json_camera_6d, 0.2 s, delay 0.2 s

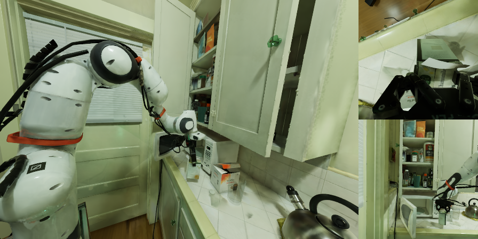R 94 284 682, 10 99 12, 1 -12 99, 65. Camera 496, 7 -99 -13
{"arm": {"position": [0.094, 0.284, 0.682], "rotation": [-0.995, 0.098, 0.022, 0.010, -0.120, 0.993], "gripper": 0.065}}

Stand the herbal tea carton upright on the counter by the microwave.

{"arm": {"position": [0.082, 0.290, 0.720], "rotation": [-0.986, 0.152, -0.074, -0.095, -0.136, 0.986], "gripper": 0.024}}
